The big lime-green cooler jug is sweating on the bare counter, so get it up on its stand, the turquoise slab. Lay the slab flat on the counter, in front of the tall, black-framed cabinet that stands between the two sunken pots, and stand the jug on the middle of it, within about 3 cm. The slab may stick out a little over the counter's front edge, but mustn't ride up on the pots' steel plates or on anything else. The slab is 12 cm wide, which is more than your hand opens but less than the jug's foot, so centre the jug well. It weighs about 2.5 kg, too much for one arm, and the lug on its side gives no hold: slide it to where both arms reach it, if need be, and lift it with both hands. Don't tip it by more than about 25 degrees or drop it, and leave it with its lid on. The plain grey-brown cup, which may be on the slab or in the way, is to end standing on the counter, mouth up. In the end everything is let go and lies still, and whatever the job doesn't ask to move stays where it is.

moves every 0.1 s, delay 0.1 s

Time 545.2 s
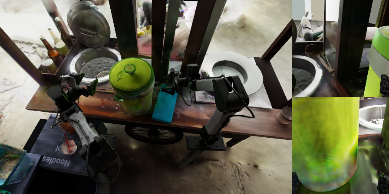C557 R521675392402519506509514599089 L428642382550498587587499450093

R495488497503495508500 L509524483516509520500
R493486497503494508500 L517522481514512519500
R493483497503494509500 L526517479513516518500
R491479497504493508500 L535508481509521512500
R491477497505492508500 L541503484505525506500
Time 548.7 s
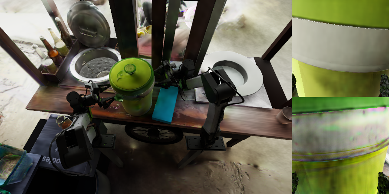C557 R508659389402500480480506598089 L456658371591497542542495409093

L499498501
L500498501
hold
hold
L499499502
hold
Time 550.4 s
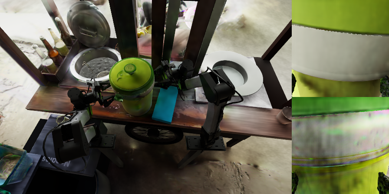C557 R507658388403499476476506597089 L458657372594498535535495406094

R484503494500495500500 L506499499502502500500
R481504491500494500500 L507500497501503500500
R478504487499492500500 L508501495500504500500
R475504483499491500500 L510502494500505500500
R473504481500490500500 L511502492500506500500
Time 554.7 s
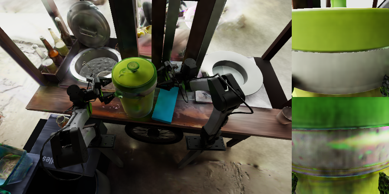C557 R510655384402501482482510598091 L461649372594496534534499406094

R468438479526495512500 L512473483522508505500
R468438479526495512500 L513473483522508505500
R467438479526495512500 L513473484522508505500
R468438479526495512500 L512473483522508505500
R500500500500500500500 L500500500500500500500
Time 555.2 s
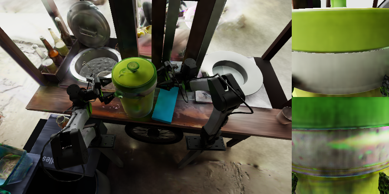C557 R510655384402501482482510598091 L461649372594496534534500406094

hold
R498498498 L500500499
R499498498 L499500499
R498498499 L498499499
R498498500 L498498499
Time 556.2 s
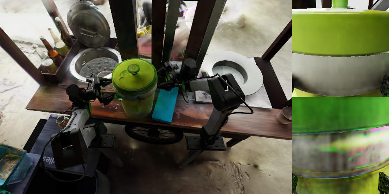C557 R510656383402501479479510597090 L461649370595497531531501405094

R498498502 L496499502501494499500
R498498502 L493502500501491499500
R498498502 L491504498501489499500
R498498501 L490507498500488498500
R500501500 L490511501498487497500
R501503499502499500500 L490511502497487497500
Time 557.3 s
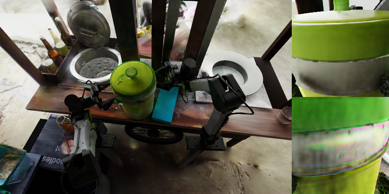C557 R509655384401501483483506598090 L458651364590496544544509411094

R504509496499496499500 L499519500496497498500
R505510496499496498500 L499520500495497498500
R505510495498496498500 L500518499497497498500
R505509495498496498500 L499515500497498499500
R505505495498496499500 L499515502496498498500
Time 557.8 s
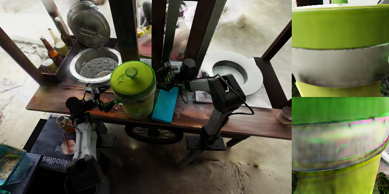C557 R509657384401502483484505599090 L459654363589496545545509411094

R505503495499496500500 L499512503496498498500
R505503495499495500500 L499511502496498498500
R505503495499495500500 L498511502496498498500
R504503495499496500500 L498511502497498499500
R503503495499496500500 L499509502497499499500
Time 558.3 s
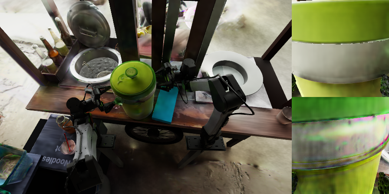C557 R509657384401502483483505598090 L459656363589496545546506411094

R503503496499496500500 L499505502
R503503498 L499503501
R502503499
R501503501
R499503501
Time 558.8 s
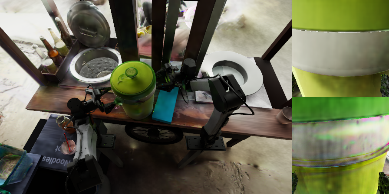C557 R510657382402502479479505598090 L458657364589496546546505412094

R499503502
R499502502
hold
hold
hold
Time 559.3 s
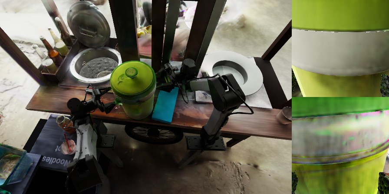C557 R510658383402502479479506598090 L458657364588496547547505412094

hold
R498499499 L502500501500502500500
R496500497500499500500 L504500501500504500500
R493501496499498500500 L507499502501506500500
R492501496499497500500 L509497500503507501500
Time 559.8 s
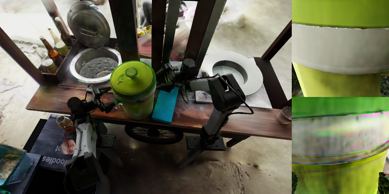C557 R510658383402502479479505598090 L458658365589497546546500411094

R490501496499497500500 L510496499505508501500
R488500496499496500500 L509494500506507502500
R489498495500497500500 L508493498506507502500
R490497495500497500500 L507492496506505502500
R487496493500497500500 L507490494506505502500
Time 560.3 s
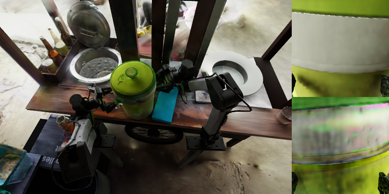C557 R509660382403502476477507597090 L461660365593497538538499407094

R485496491501496500500 L507490492506506502500
R482496489501495500500 L509491489506509502500
R479496487500495500500 L510491486506510502500
R478496487500495500500 L511491485506511502500
R477496487500495500500 L512490483507512503500
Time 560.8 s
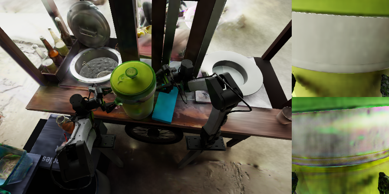C557 R508659380404502474474507596090 L461660365593497538538499407094

R475494485501495500500 L512489481508513503500
R475494485501495500500 L512489481507513503500
R473494484501495500500 L513489480508514503500
R471493482502494500500 L514489478509515503500
R471493483502494500500 L514489478509515503500
R471493483501494500500 L514489478509515504500
R471493482501495500500 L514489478509515504500
R471493482501495500500 L514489478508515504500
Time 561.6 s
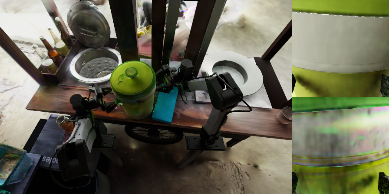C557 R508659381404502474474506596090 L461660365593497538538499407094

R472493482501495500500 L514489478508515504500
R472493482501495500500 L514490478508515504500
R471493482501495500500 L514490479507515503500
R471493482501495500500 L514490479507515503500
R472493482501495500500 L514489478508515503500
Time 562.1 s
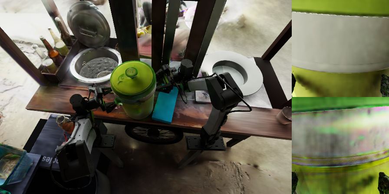C557 R508659381404502474474506596090 L461660365593497538538500407094

R472493482501495500500 L514489478508515504500
R470489481505494502500 L513489479509515504500
R468485480508493503500 L512488480509514504500
R467479480511493504500 L512485481512513504500
R467473480513494505500 L511480482516512505500
R465467480515494506500 L510475482519511506500
R464461480518495507500 L508469483523510507500
R464457479519495508500 L508464483526509508500
R463452478520495509500 L508459483530508509500
R464447477520495509500 L509457482530508509500
R464442475521495509500 L509455482529508509500
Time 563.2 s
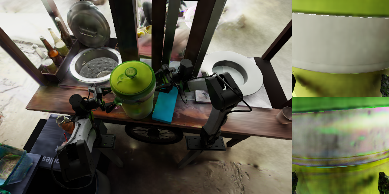C557 R507659381404502474474506596090 L460660365592497539539501408094

R465443475520495509500 L509456482527508509500
R465442474519496509500 L509454482527509509500
R457440469521495509500 L512460483523509508500
R458442471520496509500 L515471483519510508500
R462444473519495509500 L513472483519510507500
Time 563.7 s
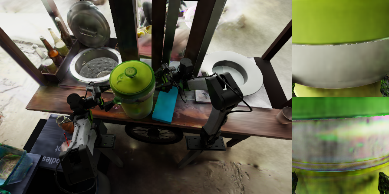C557 R507658381404502474474505596090 L460655365592498540540509409094

R464444473519495509500 L511472482519510506500
R466444473519495509500 L510471481519511506500
R466444473519495509500 L510471480520511506500
R466444473520495509500 L510472479520511506500
R467441472520495509500 L510470478520510507500
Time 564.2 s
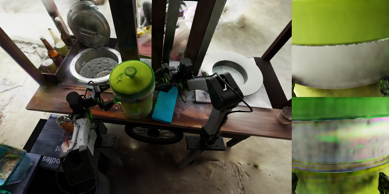C557 R507658381403502474474505597090 L459654365592498540540509409094

R467441472520495509500 L512470478520510507500
R467442472520494509500 L513471479520510507500
R467441472519494509500 L514469479520510507500
R463441472519495509500 L514470481519509507500
R464442472519495509500 L513470481519510507500
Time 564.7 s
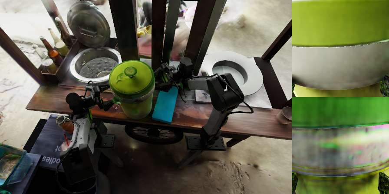C557 R507656381403502474474504596090 L459654365592498540540509409094

R466443473519495509500 L512469481519510507500
R466443473519495509500 L510469481520510507500
R467443473519495509500 L510469480520510507500
R467443473519495509500 L510468480520510507500
R467443473519495509500 L511468480521510507500
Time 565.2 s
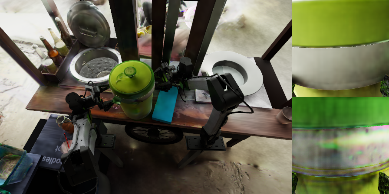C557 R506656381404502474474505596090 L459653365592498540540508409094

R468440473519495509500 L512466479521510507500
R468441472519495509500 L513468479522510508500
R468441472520495509500 L513469479522510508500
R467441472520495509500 L513471480521510508500
R467442472520495510500 L513471480521510508500
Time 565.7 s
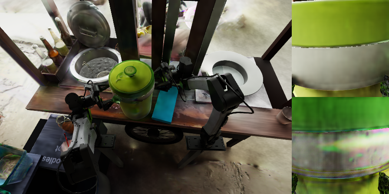C557 R506656381403502474474506596090 L458653365592497540540507409094

R468442472520495510500 L513471480521510508500
R468442472520495510500 L513471480521510508500
R468442472520495510500 L512471480521510508500
R469442472521495510500 L512471479521510508500
R469442472521495510500 L511471479521510508500
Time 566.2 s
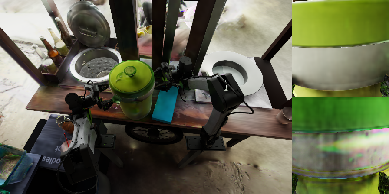C557 R506656381403502474474506596090 L458653365592497540540507409094

R469442472521495510500 L512471479521510508500
R468442472521495510500 L512471479521510508500
R468442472521495510500 L513471479522510508500
R468442472521495510500 L514471479522510508500
R500500500500500500500 L500500500500500500500
hold
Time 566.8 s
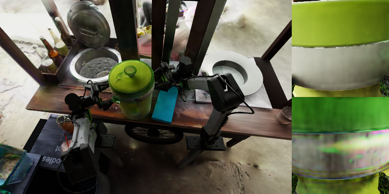C557 R506656381403502474474506596090 L458652365592497540540507409094

R498498498 L500500498
R497498498 L500498498
R497498499 L500496499
R497498499 L501494498
R497499499 L501494498
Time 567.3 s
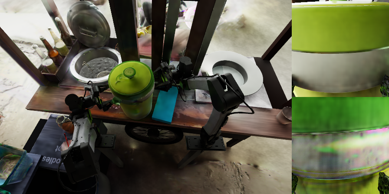C557 R506655381404502473474506596090 L458653364592498539539507408094

R497499499 L501494498
R498499499 L502494499
R498499499 L502495499
R498499499 L501495499
R498499499 L501495499
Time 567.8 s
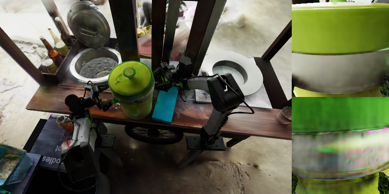C557 R506655381404502473473506596090 L458653364592498539539507408094

R501502499 L499500498501498500500
R503505500501502500500 L498504497500496500500
R503509500 L498508497499496499500
R503513499 L498513498496497498500
R501513499500501499500 L500514502493499497500
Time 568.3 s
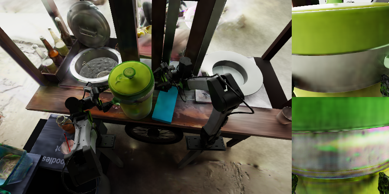C557 R506656380403502474474505596090 L458654363591497541541510409094

R500512499 L502510502493501497500
R495511499499499498500 L505504503495503497500
R491511500497498498500 L507502505494505497500
R489510498496497498500 L506501503496505498500
R488509495496496498500 L505499499499505500500
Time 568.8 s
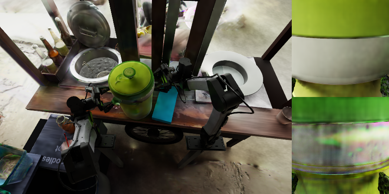C557 R506657381403503474474502597090 L458657364592497540540503408094

R486508491496495498500 L506498496500505500500
R483508487496494498500 L507498494500506500500
R481508482496492498500 L509499491499507501500
R479507477496490498500 L510500489499509501500
R478504473497489499500 L511498488501509501500
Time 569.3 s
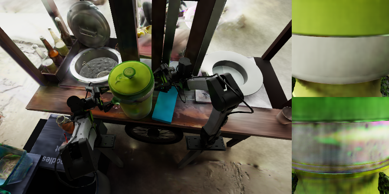C557 R506657381403503474474501597090 L458657365592497539539503408094

R476501470499488500500 L511496488502509502500
R476496468501487500500 L511494488504509502500
R475492466503486501500 L511492488505509503500
R479485466506487503500 L512489489507509503500
R482479466509488504500 L513486490509509503500
R485478469510490504500 L516484492510512503500
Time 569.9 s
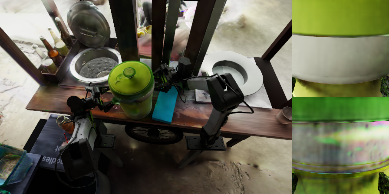C557 R506657381403503474474501597090 L458657365592497539539503408094

R489477471511493504500 L519483493511514503500
R491477473511495504500 L521483494512517503500
R492477474511496503500 L523483492512518503500
R491476476511495503500 L523483491513518503500
R491476478511495503500 L524483489513519503500
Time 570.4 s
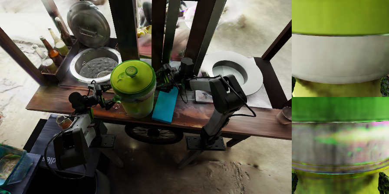C557 R509657382402504480480501598090 L461657368594496534534503406094

R488478479509495503500 L522485487512518504500
R485481479508494502500 L521486484511518504500
R482484478507493502500 L518489481508516503500
R480487478506492501500 L518490480507516503500
R479489478504492501500 L517492480506516503500
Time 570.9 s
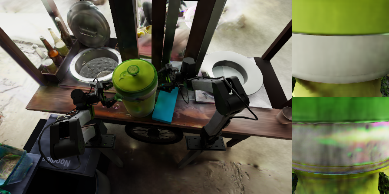C557 R511657382402505482482501598090 L462657370595495531531503405094

R479492478503492500500 L517493479505516503500
R479493478503492500500 L517494479505516503500
R478493478503492500500 L517494479505516503500
R478493478503492500500 L517494479505516503500
R479493478503492500500 L517494479505516503500
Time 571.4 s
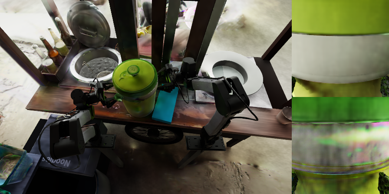C557 R511657382402505482482501598090 L462657370595495531531503405094

R479493478503492500500 L517494479505516503500
R478493478503492500500 L517494479505516503500
R478493478503492501500 L517494479505516503500
R479493478503492501500 L517494479505516503500
R479493478503492501500 L517494479505516503500
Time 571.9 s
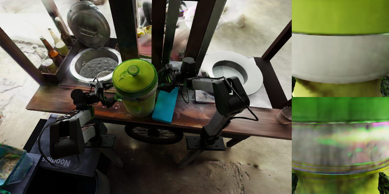C557 R511657382402505482482501598090 L462657370595495531531503405094

R475489475506489502500 L515489476508516504500
R470486471509487504500 L513485474512516504500
R470482470511487505500 L511481474515516505500
R471478470514487506500 L510477475518515506500
R472474471516487507500 L510473473523515507500
R473472472517488508500 L511470476525514507500
R472468473518488509500 L510466479529512507500
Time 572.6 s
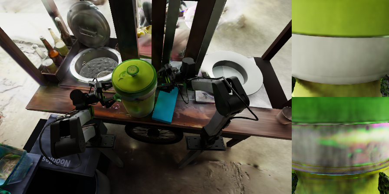C557 R510657382402505482482501598090 L461656370595496531531500405094

R471465474519489509500 L512463480533510508500
R471460475519490510500 L512461480533510508500
R471456475519491510500 L511461480532509508500
R471453476519492510500 L511459481531509508500
R471450476518493511500 L511458481531509508500
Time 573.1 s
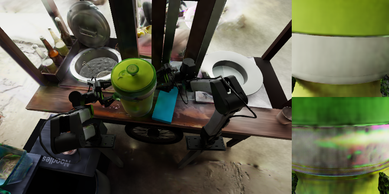C557 R509656382402503482482500598090 L460653370595495531531504405094

R466445475519493512500 L512459481529508507500
R468444477518494512500 L514459478528509506500
R474448477517493511500 L520450476530510505500
R467441475518493513500 L523444477531509504500
R467438477517495513500 L525449475531509504500
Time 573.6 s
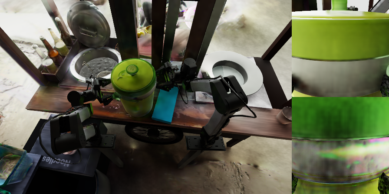C557 R508653383401501484484500599090 L459651370594495533533504406094

R467441474518494513500 L532443474533512504500
R473439477517496513500 L527440477531509502500
R462429472521494515500 L538426473539514505500
R467432475520495514500 L536427473540511505500
R458435474520495514500 L531450478533510504500
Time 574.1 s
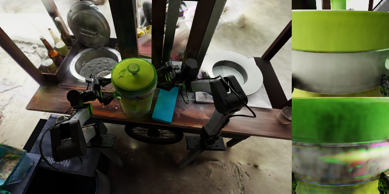C557 R509653382401500483483502599090 L460649370595494532532505405094

R462438477520496513500 L532451480529509503500
R450430471522494514500 L541440478535512504500
R500500500500500500500 L500500500500500500500
R500500500500500500500 L500500500500500500500
R502499501 L504493496505501501500
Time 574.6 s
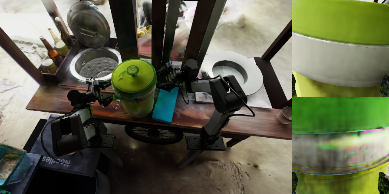C557 R509655382402501483483504598090 L459654371594496533533495406094

R508499505 L502493498504500501500
R507499504 L501496500
R507499504 L501497501
R507499504 L501498501
R507499504 L501498501
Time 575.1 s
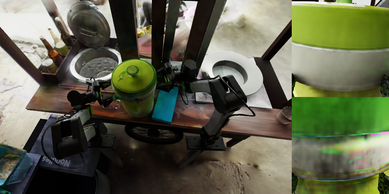C557 R509655382401501483483504598090 L459653370594496533533499405094

R506499503 L501498501
R504499502 L501498502
L500498502
L500497502
L500497501
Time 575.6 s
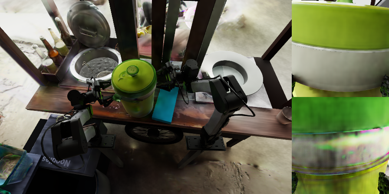C557 R511655383401501485485504599090 L459653370594496533533498405094

hold
hold
hold
hold
hold
